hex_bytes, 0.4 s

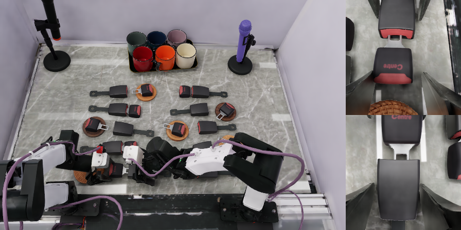R -66 940 291, -78 63 1, 1 0 100, 64. L -164 935 292, 89 46 -1, 0 -1 -100, 64. Camera 963, 5 87 49, 100 -6 0

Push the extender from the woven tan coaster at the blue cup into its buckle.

7DC7DC79E8229657D646C7F98087F87DF82D81147B
